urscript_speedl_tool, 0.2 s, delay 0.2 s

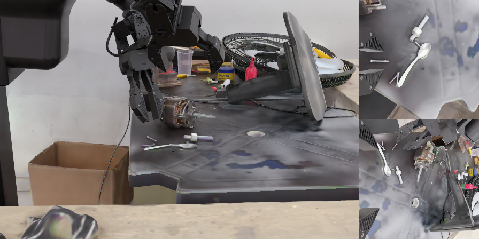R 23 207 1018, 17 71 69, 97 -1 -24, 96. L -75 371 1219, 24 94 -26, -73 0 -68, 32. Camera 428, 0 30 95, 100 0 0

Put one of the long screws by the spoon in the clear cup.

speedl(in_tool([-0.013, 0.017, -0.031, -0.11, 0.00, 0.11]), a=5) # right
rq_move(27) # right
speedl(in_tool([0.002, -0.003, 0.027, 0.00, 0.00, 0.00]), a=5) # left
rq_move(185) # left
